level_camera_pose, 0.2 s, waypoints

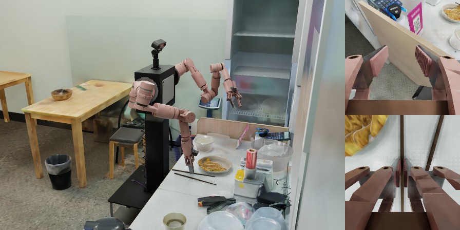R 105 894 1557, 17 98 -6, -31 0 -95, 5. L 450 707 2132, 24 70 -68, -94 -1 -34, 49. Base. Camera 912, 0 34 94, 100 0 0
R526723639517598494469500405005 L612677783524570432406499466049 B500500500

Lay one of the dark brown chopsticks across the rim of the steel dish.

R526723639516599495470500405000 L612677783524570432406499466050
